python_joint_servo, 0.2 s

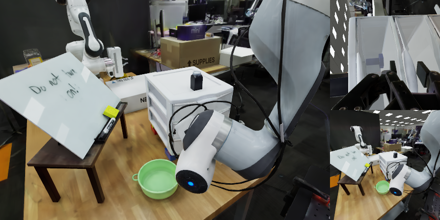R joints 13 24 16 -135 -87 92 68, 512 -6 219, 44 -88 -15, -4 15 -99, 38. Camera 204 510 594, 63 -60 -49, -70 -71 -4
arm.servo_j([0.229, 0.414, 0.283, -2.353, -1.521, 1.598, 1.186])
arm.gripper.move(0.038)

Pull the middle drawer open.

arm.servo_j([0.219, 0.431, 0.279, -2.338, -1.531, 1.628, 1.158])
